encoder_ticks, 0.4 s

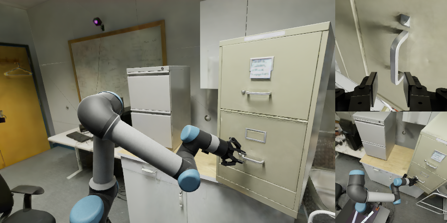R joints -238 -80 117 -187 -82 -114, 484 -460 247, 57 -65 -50, 56 -14 82, 29. Camera -253 -547 645, 82 52 -24, 53 -85 -5
-660,1134,3382,-75,1114,755,29

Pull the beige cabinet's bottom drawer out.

-650,1197,3335,-95,1105,761,29
